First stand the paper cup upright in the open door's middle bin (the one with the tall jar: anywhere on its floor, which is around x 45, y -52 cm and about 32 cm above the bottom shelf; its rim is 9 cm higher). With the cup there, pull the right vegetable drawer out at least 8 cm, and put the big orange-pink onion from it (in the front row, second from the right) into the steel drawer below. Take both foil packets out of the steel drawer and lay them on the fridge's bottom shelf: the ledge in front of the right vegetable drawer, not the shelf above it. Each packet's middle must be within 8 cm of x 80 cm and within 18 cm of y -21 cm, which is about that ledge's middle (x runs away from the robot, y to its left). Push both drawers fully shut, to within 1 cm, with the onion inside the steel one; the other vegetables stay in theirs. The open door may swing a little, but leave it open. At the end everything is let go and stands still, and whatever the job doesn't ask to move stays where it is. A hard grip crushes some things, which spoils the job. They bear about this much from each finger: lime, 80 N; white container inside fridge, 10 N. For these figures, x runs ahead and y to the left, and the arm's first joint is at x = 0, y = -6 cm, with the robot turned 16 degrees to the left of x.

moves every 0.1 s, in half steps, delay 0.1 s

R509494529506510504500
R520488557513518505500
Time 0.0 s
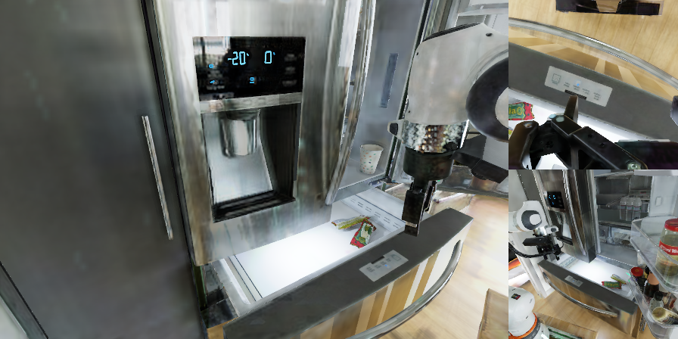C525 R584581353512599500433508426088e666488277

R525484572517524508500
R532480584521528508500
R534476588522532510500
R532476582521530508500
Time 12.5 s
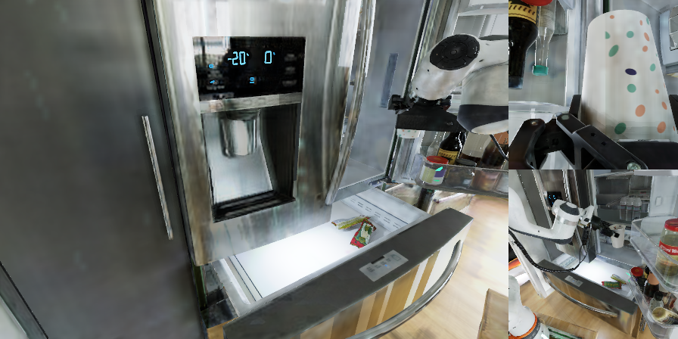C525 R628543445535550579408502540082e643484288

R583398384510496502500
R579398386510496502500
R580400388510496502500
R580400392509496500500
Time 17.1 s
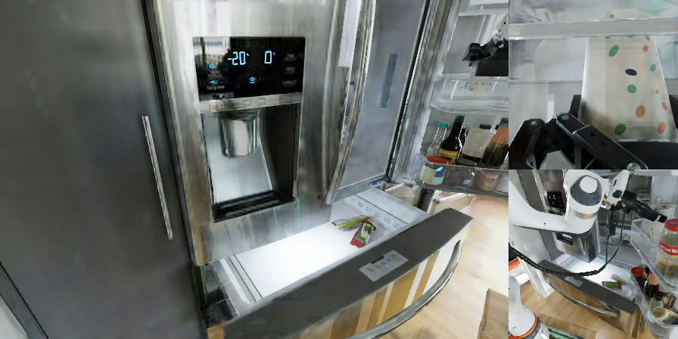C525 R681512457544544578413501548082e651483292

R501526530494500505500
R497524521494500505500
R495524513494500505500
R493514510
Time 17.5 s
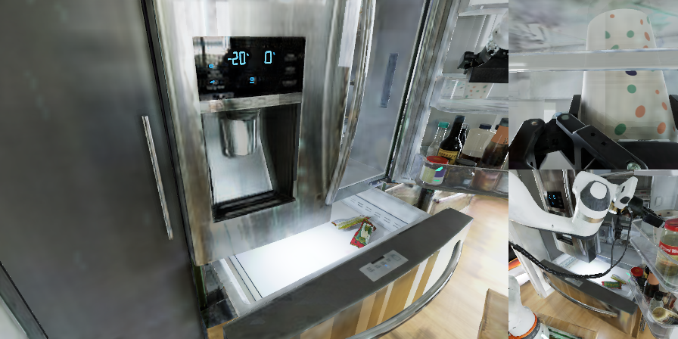C525 R683518461544547577413500549082e651483298

R492512506
R491512504
R490514502496498502500
R491516500495498503500
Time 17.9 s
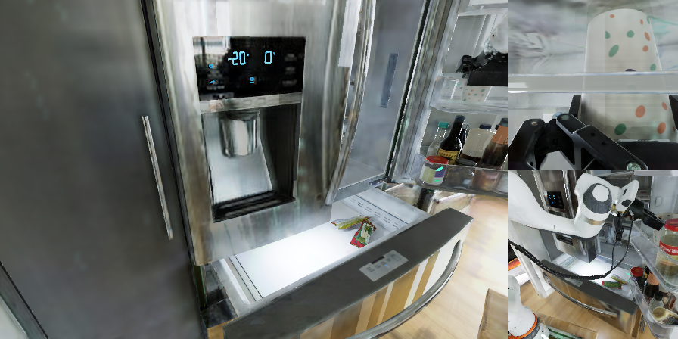C525 R683521462543548576413500550082e651483299

R490518498495498503500
R489518496495498504500
R489514494495498504500
R489510494
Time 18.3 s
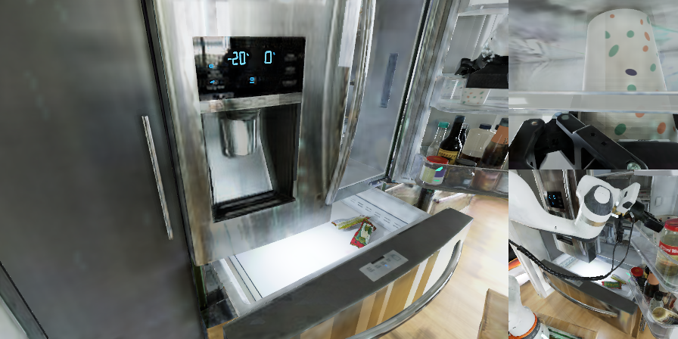C525 R683523462543550575413500550082e651483300

R489506494
R489504494
R487504495
R489502496
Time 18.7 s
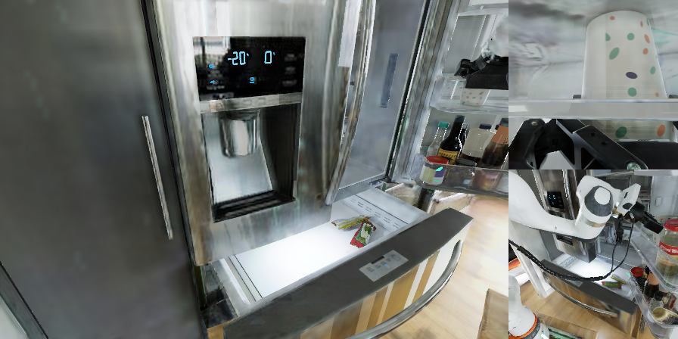C525 R682524462543550575413499550082e651483300

R493502494
R499500494
R501500493
R502498495
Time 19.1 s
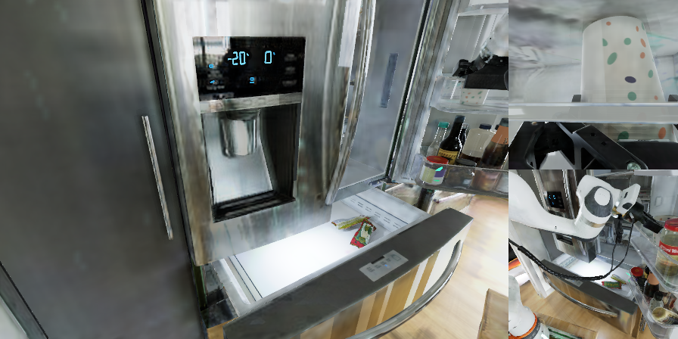C525 R681524462541551575413499549082e651483300

R500498496
R500498496
hold
hold
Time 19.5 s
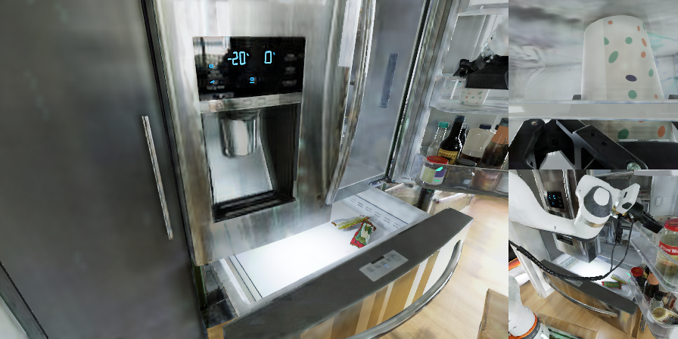C525 R681524462541551575413499548082e651483299

hold
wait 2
R503500501499500498506
R501500502499500498506
R501500502499500498505
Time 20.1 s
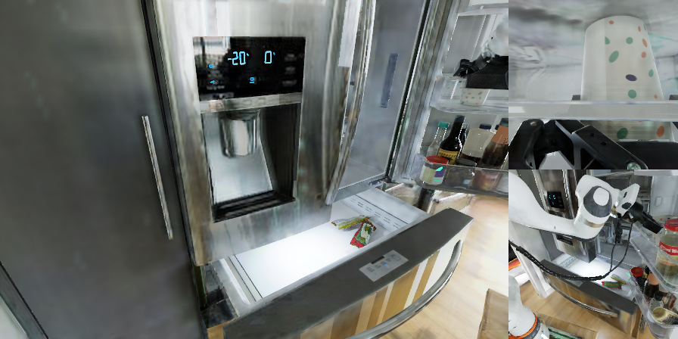C525 R681524461542551575413500549086e651483299

hold
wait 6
R493492485
R487484468
R473466442
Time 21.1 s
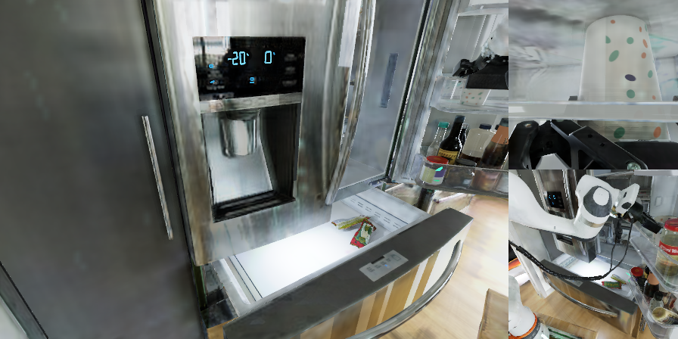C525 R681524461542552575413500549088e651483298

R461452417
R454448405
R451450399
R451456399
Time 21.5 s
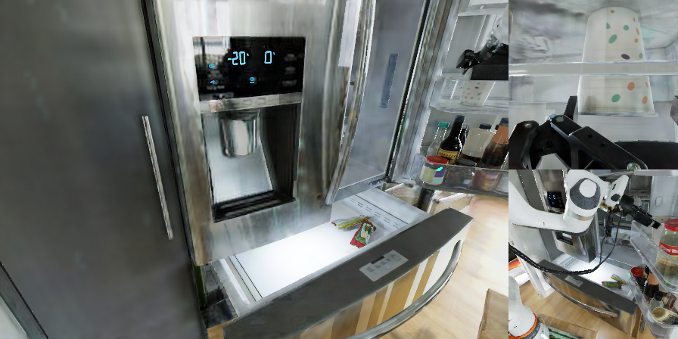C525 R676516453543550575413501549088e651483289

R464474422
R455484431497494497500
R446490437492490493500
R431504455486482484500
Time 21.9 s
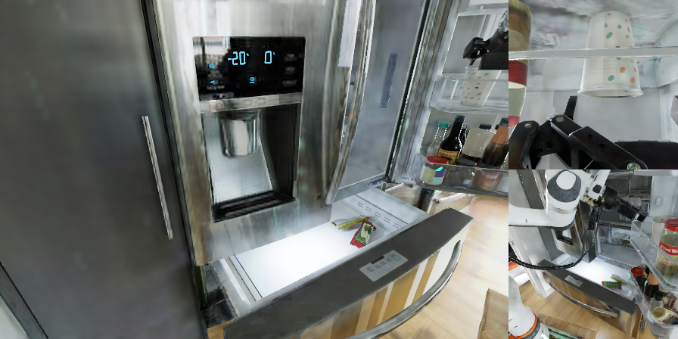C525 R670510442543550575412503548088e653486278

R423516472481476478500
R420528489478472471500
R420538504476470467500
R421540510475468465500
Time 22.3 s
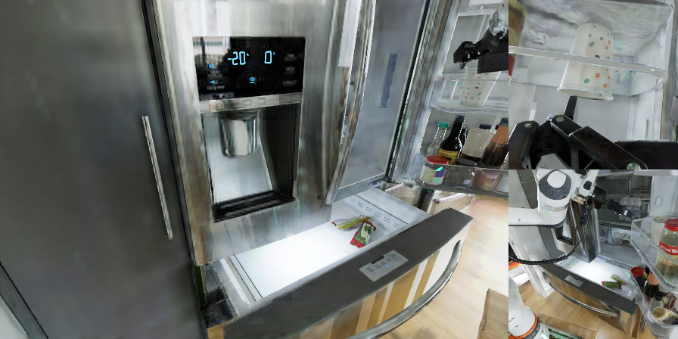C525 R659511438541552575409518537088e654487274

R422540517474468463500
R424540522474468463500
R423538525476468463500
R424538531478468462500
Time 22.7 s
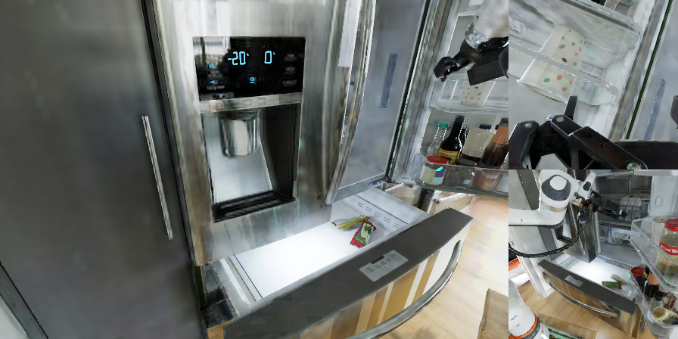C525 R647517439538555575409538518088e654486277

R424536535480468461500
R425536542481468460500
R423538549484468461500
R426542554487468462500
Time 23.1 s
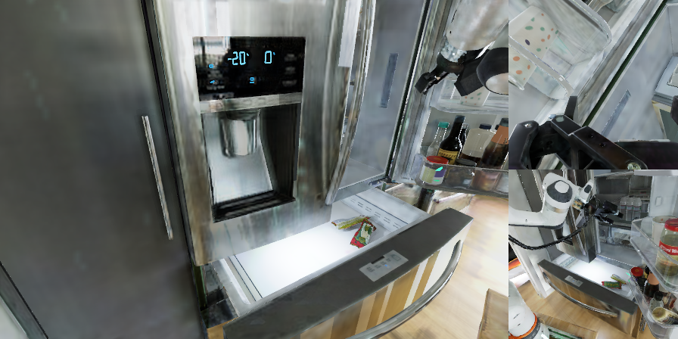C525 R635524441535556575417556497088e653485282

R427546561490468465500
R443536553494476474500
R444538559498474477500
R441540563501472478500
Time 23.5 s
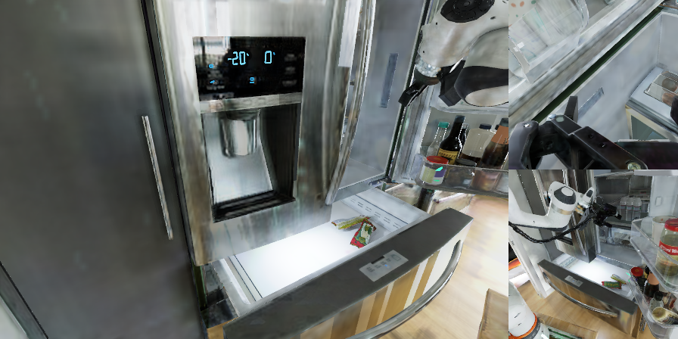C525 R626531446535555576429569483088e650483289

R445538561501474479500
R442546565504474480500
R438550571504474480500
R439552573508474483500
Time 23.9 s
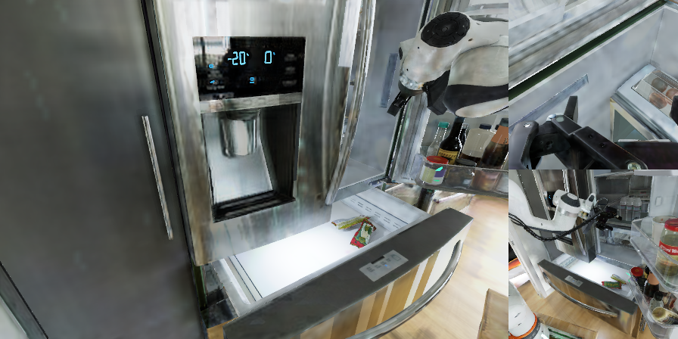C525 R619537452532551580442577474088e647483297

R439560577509474487500
R440564581510474489500
R441568582510474489500
R454554568506480495500
